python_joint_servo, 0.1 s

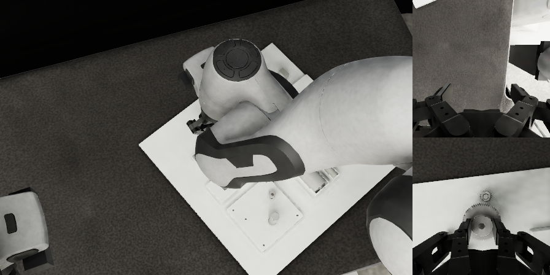R joints 4 23 10 -131 -12 162 -37, 546 -99 63, 14 4 -99, 27 -96 0, 31. L joints 0 -41 1 -154 -1 112 45, 322 256 310, -3 -2 -100, -100 -3 3, 85. Camera 163 41 1033, 34 -11 -93, -30 -95 0
right.servo_j([0.072, 0.407, 0.173, -2.279, -0.211, 2.823, -0.640])
right.gripper.move(0.031)
left.servo_j([0.008, -0.711, 0.019, -2.692, -0.011, 1.952, 0.780])
left.gripper.move(0.085)

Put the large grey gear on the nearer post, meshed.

right.servo_j([0.064, 0.429, 0.178, -2.271, -0.204, 2.832, -0.650])
right.gripper.move(0.000)
